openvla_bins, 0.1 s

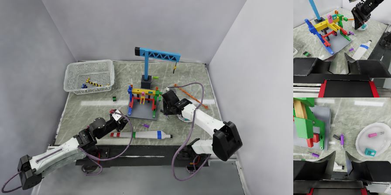R 142 91 948, -7 1 100, 100 -4 7, 35. L -116 123 845, 73 -43 53, 66 66 -37, 25. Camera 952, 2 -50 -86

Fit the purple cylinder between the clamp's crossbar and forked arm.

129 129 131 128 128 128 107 128 128 128 128 128 128 70
